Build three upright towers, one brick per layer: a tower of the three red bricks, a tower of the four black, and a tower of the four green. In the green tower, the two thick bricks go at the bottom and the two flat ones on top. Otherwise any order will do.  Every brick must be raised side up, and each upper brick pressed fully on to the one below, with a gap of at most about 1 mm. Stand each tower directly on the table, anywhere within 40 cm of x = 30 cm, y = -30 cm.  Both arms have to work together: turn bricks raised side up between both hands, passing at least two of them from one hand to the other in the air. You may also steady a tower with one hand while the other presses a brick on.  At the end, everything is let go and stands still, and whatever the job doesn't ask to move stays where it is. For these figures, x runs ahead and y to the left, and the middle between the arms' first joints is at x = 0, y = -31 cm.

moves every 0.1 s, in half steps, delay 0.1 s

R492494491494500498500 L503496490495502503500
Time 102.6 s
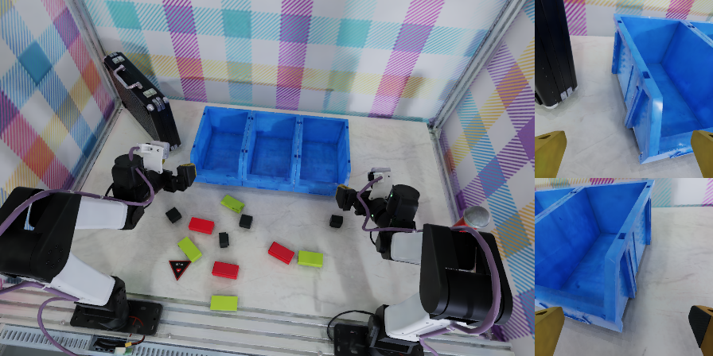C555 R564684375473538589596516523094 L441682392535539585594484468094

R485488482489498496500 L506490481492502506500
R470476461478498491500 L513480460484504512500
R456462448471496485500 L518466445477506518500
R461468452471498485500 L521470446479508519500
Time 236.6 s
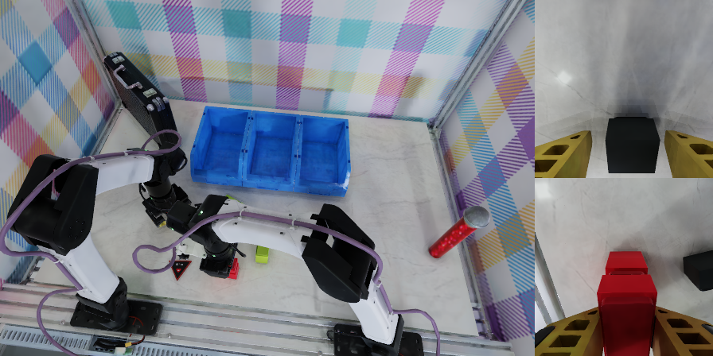C555 R477693321500600499516501599031 L438705361499600498575502567055

R503528499496502492500
R503534497494502492500
R505538497495504490500
R503540497495504490500
R503540497495504490500
R503538497495504490500
R503536497495504490500
R503536497495504490500
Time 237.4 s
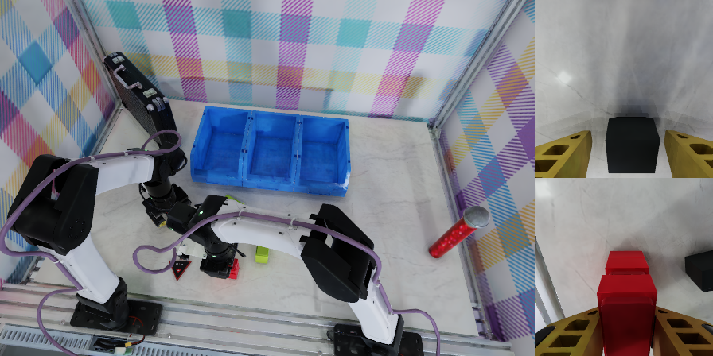C555 R477694321501600499516501599031 L438705361499600498575502567055

R501528498496504492500
R503526497495502494500
R503524497
R503520497
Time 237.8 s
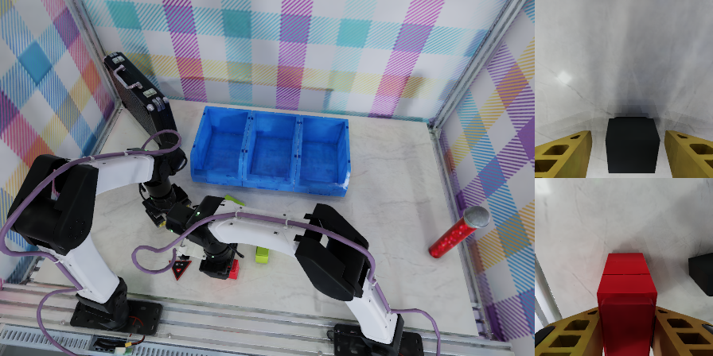C555 R477696321503600498517501598031 L438705361499600498575502567055

R503518497
R503518497
R503518497
R503518497
R503518497
R503518497
R503518497
R503518497
R503518497
R501510498498500499514 L500500500500500500480
R501504498499500502506 L500500500500500500480
R498490499501500504519 L500500500500500500478
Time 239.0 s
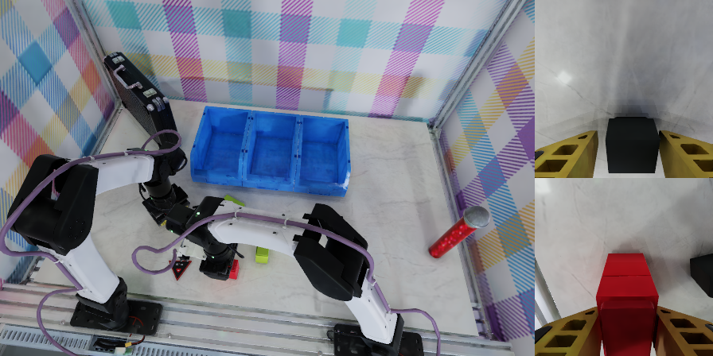C555 R478697321505600497517502598038 L438705361499600498575502567041

R493466502505500512513 L500500500500500500488
R486452506506500514510 L500500500500500500493
R483440507506500514500 L500500500500500500494
R481418508505500516500 L503488505501500498494
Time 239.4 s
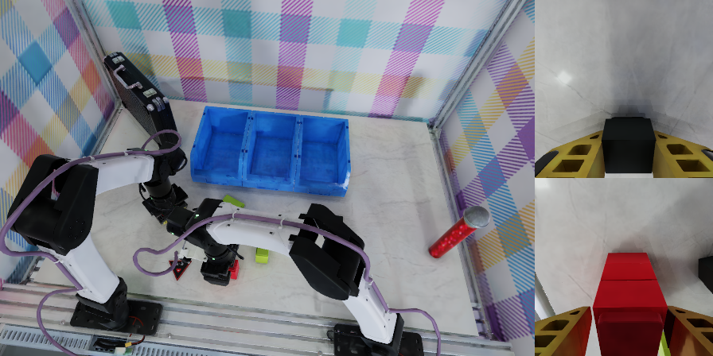C555 R478698321506600497517502598053 L438705361499600498575502567031

R479396508507500517500 L504476508503500499504
R482386509508500521500 L505450510506502495500
R491386508507500525500 L510424514507504492500
R503396511509498538500 L520414517516508478500
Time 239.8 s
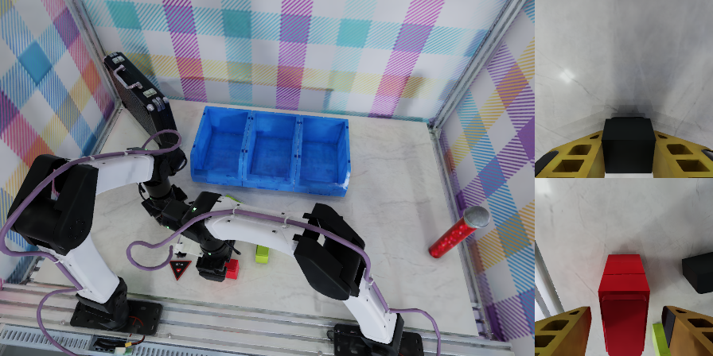C555 R476692322504600498517501598054 L437704360499600496574504567031

R507400519511498552500 L529412514520512464500
R509414524512496562518 L540424500519518454500
R497424530515494572518 L544438495519522447500
R483432534516490576510 L548450488518524445500
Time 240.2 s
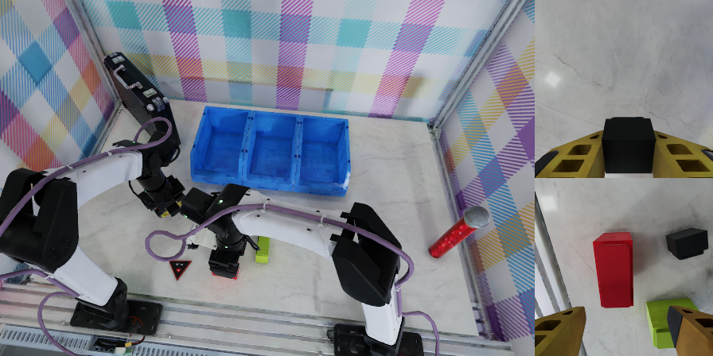C555 R483685323491600499520502598066 L440694361511599503577490562031

R475430538518488581500 L554452490519526441500
R470426541521488584500 L558446502526526439500
R470420541523488585500 L563442507529526436500
R468414540526486588500 L564440510533526435500
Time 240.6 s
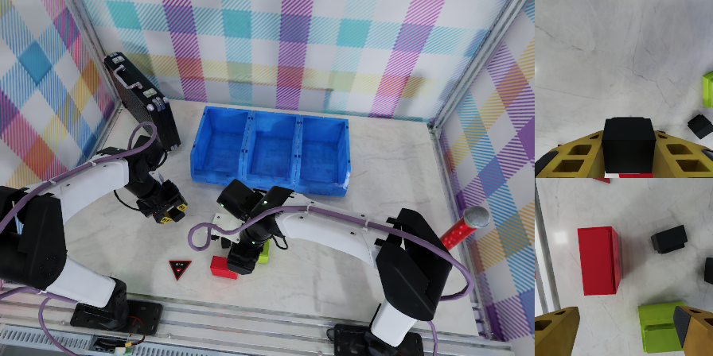C555 R488685326466594501521506598071 L445691355533594502578472555031

R468410542528486589500 L566438511534526433500
R470408543529484587500 L563434512536526434500
R470402543531484588500 L563430512536526434500
R472398541535484587500 L563428514538526432500
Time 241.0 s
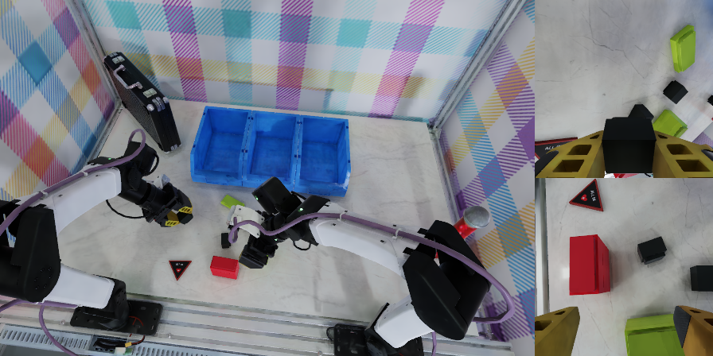C555 R491684331441581504521510597071 L452687352556583503573449546031

R475396538537484587500 L563426512538526432500
R478390537539484588500 L562426509541526431500
R482384538539484588500 L560422509541524431500
R486380538541486589500 L558418508541524429500
